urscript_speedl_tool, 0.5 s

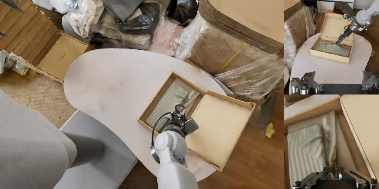R 163 799 155, 25 82 51, 64 26 -73, 10. L -376 427 352, 78 57 -25, -30 -2 -96, 88. Camera 850, 0 96 30, 100 0 0

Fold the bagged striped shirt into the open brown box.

speedl(in_tool([0.000, 0.000, 0.000, 0.00, 0.00, 0.00]), a=5) # right
rq_move(166) # right
speedl(in_tool([0.000, 0.000, 0.000, 0.00, 0.00, 0.00]), a=5) # left
rq_move(0) # left
